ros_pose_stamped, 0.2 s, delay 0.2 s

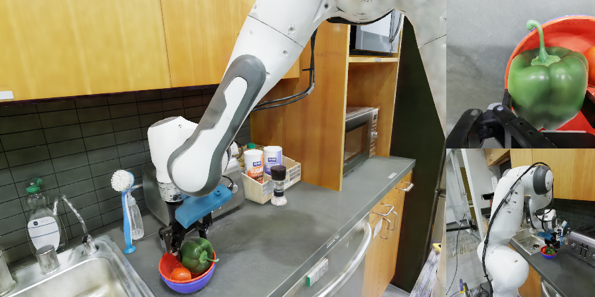R 499 200 59, 1 -9 -100, -2 100 -9, 74. Camera 25 478 470, 73 -63 -26, -67 -74 -8
pose: {position: {x: 0.4986, y: 0.2004, z: 0.0589}, orientation: {x: -0.012, y: 0.999, z: -0.044, w: 0.003}}
gripper: {position: 0.0739}

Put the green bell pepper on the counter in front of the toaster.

pose: {position: {x: 0.4982, y: 0.1998, z: 0.0590}, orientation: {x: -0.013, y: 0.999, z: -0.044, w: -0.003}}
gripper: {position: 0.0338}
